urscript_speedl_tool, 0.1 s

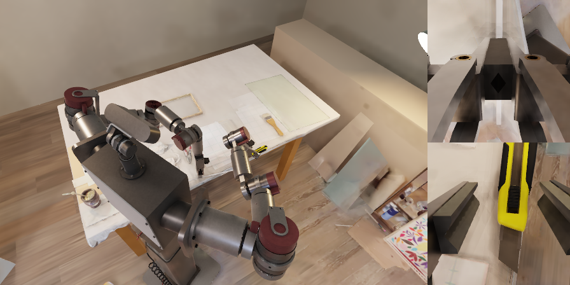R 231 1130 836, 48 77 42, 63 3 -78, 48. L -74 1124 676, 0 100 0, 26 0 -97, 0. Camera 1154, 0 78 62, 100 0 0

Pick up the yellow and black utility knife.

speedl(in_tool([-0.009, -0.004, 0.021, 0.02, 0.02, 0.05]), a=5) # right
rq_move(166) # right
speedl(in_tool([0.001, 0.001, 0.003, 0.00, 0.00, 0.00]), a=5) # left
rq_move(255) # left
